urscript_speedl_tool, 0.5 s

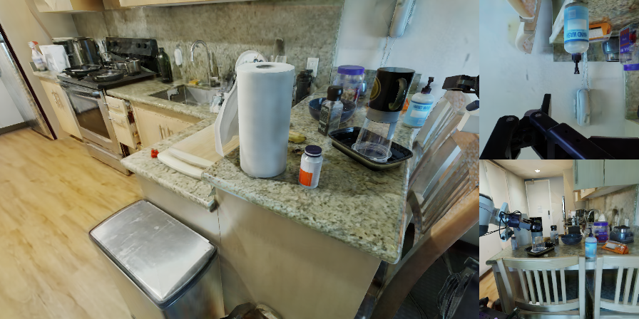R 570 165 578, 36 31 88, -92 -5 39, 87. Camera 383, -1 53 85, 100 2 0

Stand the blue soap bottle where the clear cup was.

speedl(in_tool([0.013, 0.036, 0.254, 0.15, 0.23, 0.05]), a=5)
rq_move(1)
